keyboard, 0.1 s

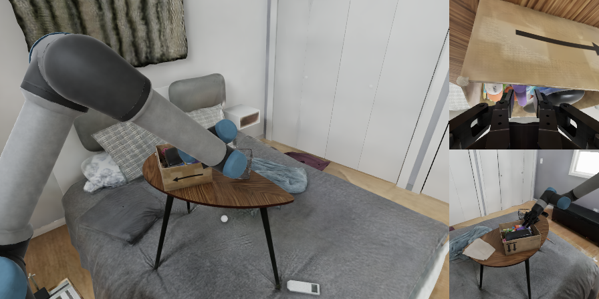R -135 481 926, -48 64 60, -80 -4 -60, 28. Camera 586, -1 44 90, 100 1 0

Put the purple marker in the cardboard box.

-
